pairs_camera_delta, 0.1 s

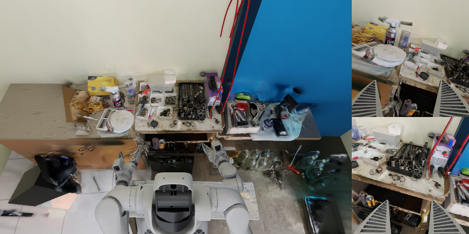R 211 160 1299, -14 -36 92, 96 -29 4, 78. L -271 202 1247, 0 -58 82, 94 -27 -19, 119. Camera 1354, 0 -52 -85

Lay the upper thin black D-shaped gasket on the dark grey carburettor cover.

R: position x=-9 y=-19 z=+15 rotation rx=-2.1 ry=-0.1 rz=-4.8 grip=-6
